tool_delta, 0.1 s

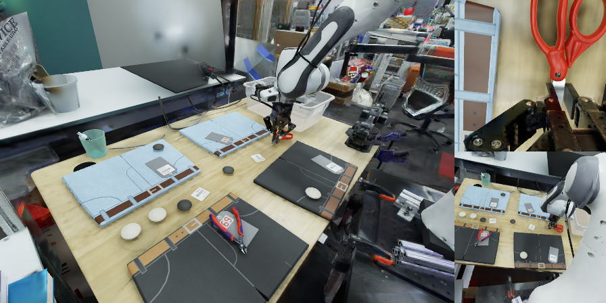R 234 452 777, 2 100 -2, 78 -2 -62, 15. Camera 481, 4 56 83, 100 -7 0

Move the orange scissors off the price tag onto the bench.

R499502508503500498485
